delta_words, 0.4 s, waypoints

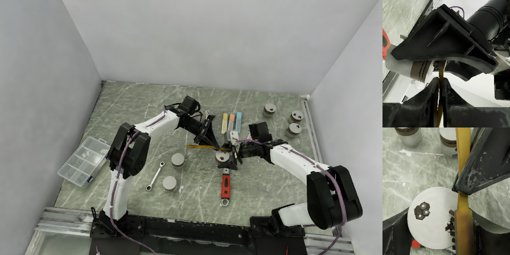R 116 796 351, -93 37 -2, -1 1 100, 56. L 99 746 383, 87 29 -40, 38 -91 17, 6. Camera 901, 0 85 53, 100 0 0

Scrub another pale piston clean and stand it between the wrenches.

R left 1 up 4 away 3 tipaway 1 close 41 L left 1 down 2 near 3 tipnear 2 cw 1 tipleft 1 close 6
